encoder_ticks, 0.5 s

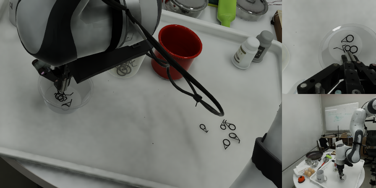R joints 20 34 5 -134 -16 168 -6, 435 225 41, 0 0 -100, -73 68 0, 1. Camera -93 177 705, 64 -11 -76, 14 -95 26
2271,2432,2104,519,1863,3959,1974,1

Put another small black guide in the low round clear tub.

2271,2432,2104,519,1863,3959,1974,15
